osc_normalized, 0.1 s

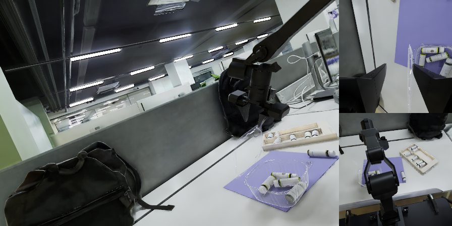R 394 27 221, 52 -1 -86, -86 1 -52, 47. Camera -24 583 398, 86 -51 -6, -49 -78 -38

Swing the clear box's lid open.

[0.038, -0.004, 0.003, 0.000, 0.009, -0.002, 0.09]
